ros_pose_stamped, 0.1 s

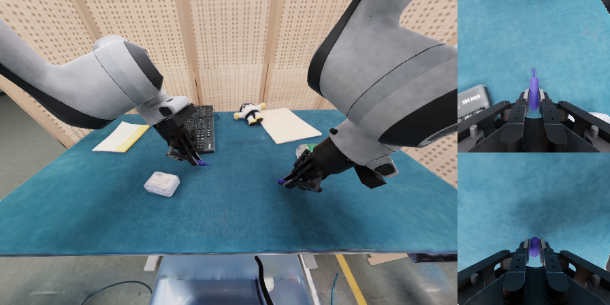R 368 -149 48, 9 44 -89, -97 23 1, 15. L 433 147 52, -11 -41 -90, -97 23 1, 13. Camera 124 -1 371, 73 8 -67, 8 -100 -2
right_pose: {position: {x: 0.3677, y: -0.1492, z: 0.0477}, orientation: {x: -0.604, y: 0.762, z: 0.148, w: 0.178}}
right_gripper: {position: 0.0149}
left_pose: {position: {x: 0.4330, y: 0.1466, z: 0.0523}, orientation: {x: 0.605, y: -0.765, z: 0.132, w: 0.176}}
left_gripper: {position: 0.0134}

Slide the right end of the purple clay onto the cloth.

right_pose: {position: {x: 0.3734, y: -0.1503, z: 0.0288}, orientation: {x: -0.602, y: 0.769, z: 0.132, w: 0.169}}
right_gripper: {position: 0.0000}
left_pose: {position: {x: 0.4345, y: 0.1475, z: 0.0293}, orientation: {x: 0.603, y: -0.768, z: 0.133, w: 0.172}}
left_gripper: {position: 0.0003}
